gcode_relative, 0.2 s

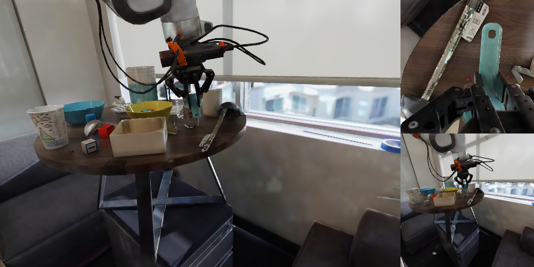R 546 -243 107, 27 8 -96, -65 75 -12, 21. Camera 66 -596 240, 76 54 -36, 56 -83 -5

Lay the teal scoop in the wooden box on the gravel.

G91 G1 X-1.3 Y1.0 Z0.5 A-0.1 B0.1 C-0.1 S0.0
